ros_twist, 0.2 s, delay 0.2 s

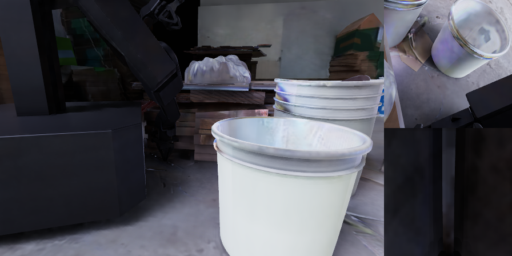R 276 80 18, -4 4 -100, 90 44 -2, 4. L 351 145 573, 39 -76 -52, -64 -63 45, 28. Camera 191 -735 352, 24 94 -24, 97 -25 0

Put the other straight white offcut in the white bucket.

right_twist: {linear: {x: 0.003, y: -0.119, z: 0.180}, angular: {x: 0.00, y: 0.00, z: 0.00}}
right_gripper: {position: 0.000}
left_twist: {linear: {x: 0.000, y: 0.000, z: 0.000}, angular: {x: 0.00, y: 0.00, z: 0.00}}
left_gripper: {position: 0.030}
